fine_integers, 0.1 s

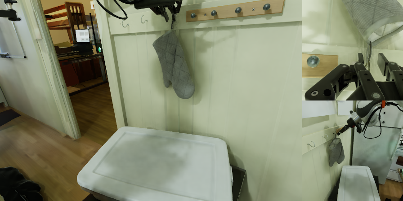R 748 -54 232, 74 12 -66, -16 99 0, 30. Camera 77 -422 191, 74 55 -39, 57 -82 -7
74847,-5423,23175,-1804,22911,870,2994

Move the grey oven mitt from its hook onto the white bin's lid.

77080,-5128,21013,-1810,22671,845,2768
